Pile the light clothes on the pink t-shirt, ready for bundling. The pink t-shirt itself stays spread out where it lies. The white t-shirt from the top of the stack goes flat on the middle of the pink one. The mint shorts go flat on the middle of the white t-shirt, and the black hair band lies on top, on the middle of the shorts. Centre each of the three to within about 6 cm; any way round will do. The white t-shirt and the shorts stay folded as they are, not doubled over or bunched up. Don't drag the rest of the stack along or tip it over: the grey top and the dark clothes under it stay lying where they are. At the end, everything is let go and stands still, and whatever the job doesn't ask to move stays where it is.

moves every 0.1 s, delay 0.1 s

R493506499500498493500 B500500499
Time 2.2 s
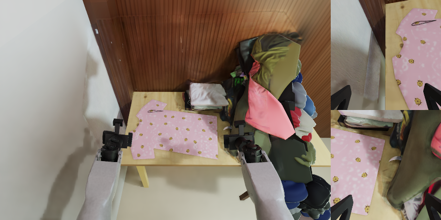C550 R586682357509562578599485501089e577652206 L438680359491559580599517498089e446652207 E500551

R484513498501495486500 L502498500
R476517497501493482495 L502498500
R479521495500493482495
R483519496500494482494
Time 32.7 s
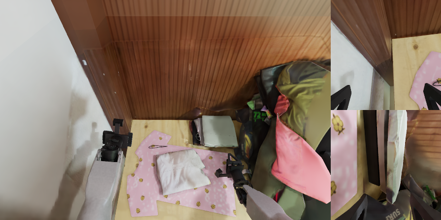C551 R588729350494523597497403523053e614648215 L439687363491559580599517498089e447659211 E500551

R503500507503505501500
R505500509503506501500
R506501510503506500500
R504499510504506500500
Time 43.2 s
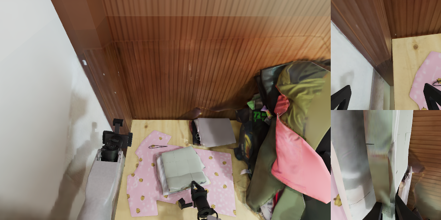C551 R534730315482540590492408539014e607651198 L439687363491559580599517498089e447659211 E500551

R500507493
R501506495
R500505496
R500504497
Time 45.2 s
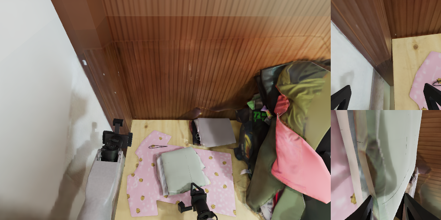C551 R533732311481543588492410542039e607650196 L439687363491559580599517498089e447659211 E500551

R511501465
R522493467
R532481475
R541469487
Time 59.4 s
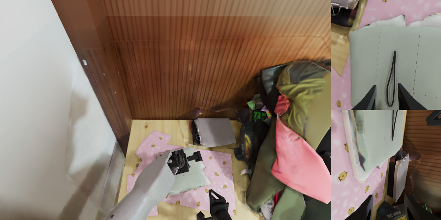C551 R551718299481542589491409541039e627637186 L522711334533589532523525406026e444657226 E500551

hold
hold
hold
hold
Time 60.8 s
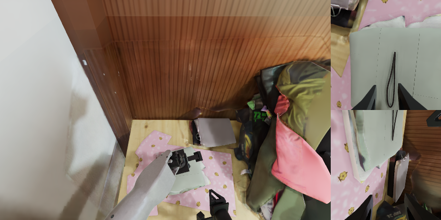C551 R551718299481542589491409541039e627637186 L523711334533589532523525406026e444657226 E500551

done
